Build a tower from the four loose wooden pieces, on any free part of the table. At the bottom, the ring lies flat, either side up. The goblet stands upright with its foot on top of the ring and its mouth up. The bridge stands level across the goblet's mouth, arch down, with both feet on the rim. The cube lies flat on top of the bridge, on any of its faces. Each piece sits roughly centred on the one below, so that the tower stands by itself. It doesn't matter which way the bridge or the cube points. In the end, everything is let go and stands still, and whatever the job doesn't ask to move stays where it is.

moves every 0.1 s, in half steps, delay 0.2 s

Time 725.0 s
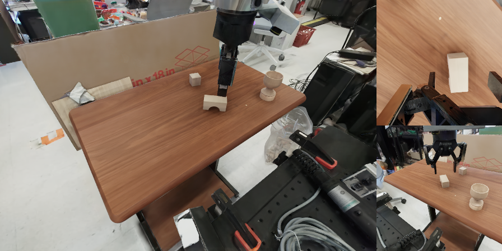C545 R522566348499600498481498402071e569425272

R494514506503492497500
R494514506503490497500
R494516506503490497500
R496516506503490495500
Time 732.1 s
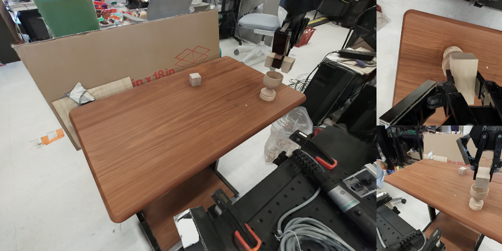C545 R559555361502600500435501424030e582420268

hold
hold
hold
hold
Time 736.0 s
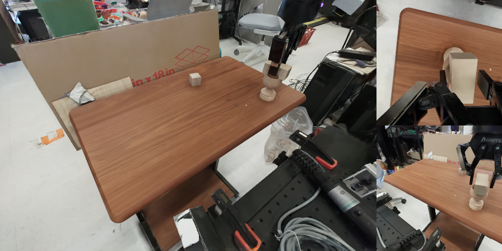C545 R559559361500600500435500424055e580421271

R497452499500500500506
R496430499
R468436506502504499500
R443448512501510497500
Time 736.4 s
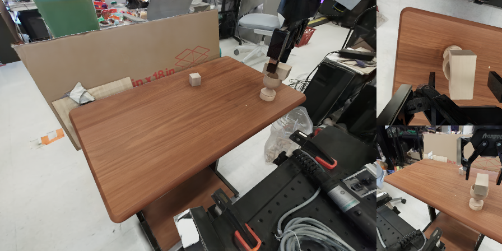C545 R558556362500600499434499424071e581421270

R439470511501510496500
R428490517501512496500
R426506524500516494500
R425516528500518494500
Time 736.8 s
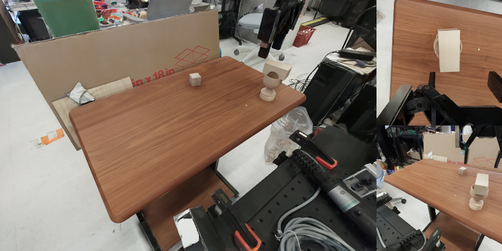C545 R548549363498600500431498428071e580421268

R421524534500520494500
R417530537501520496500
R419530537501520496500
R419534537499522496500
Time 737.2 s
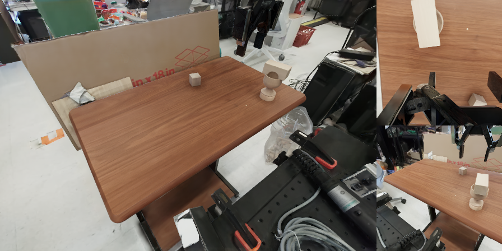C545 R536551367499600500424499435071e575424272

R417536535499522496500
R419538535499522498500
R416544533499522498500
R422548532499522498500
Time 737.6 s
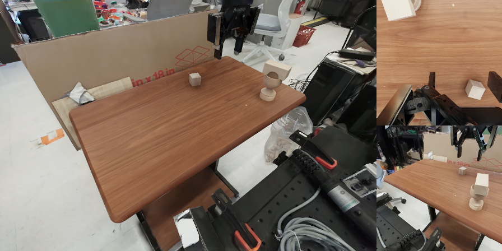C545 R524555371500600500418500443071e568430278

R430546529499522498500
R447536525499516498500
R459532522499516498500
R466530517499516498500
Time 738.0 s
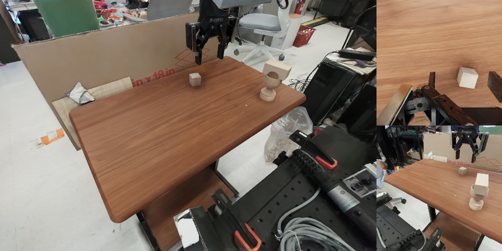C545 R514562374500600500413499451071e562436283

R471526514499516498500
R474524511499514498500
R478520509501512497500
R483514507501508497500
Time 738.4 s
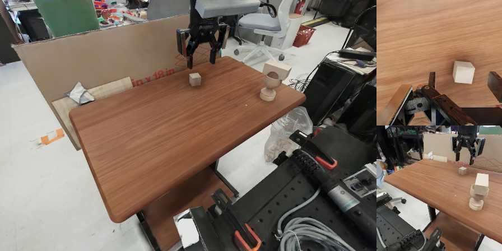C545 R509566376500600499409499458071e558440286

R487514504501508497500
R489514506501510497500
R489516506502512499500
R491518505502512499500
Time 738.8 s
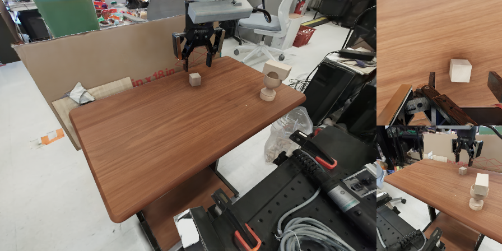C545 R507568377500600499408500461071e557443287

R493512504502508499500
R496508506502506499500
R496504506
R497502505
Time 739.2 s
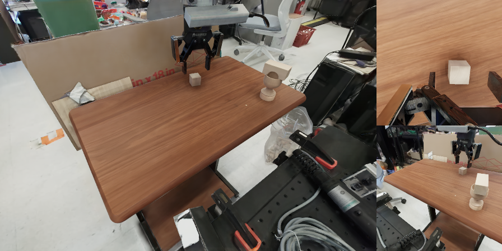C545 R507570377500600499406499465071e556444287

R497502505
R499502504
R499502504
hold
hold
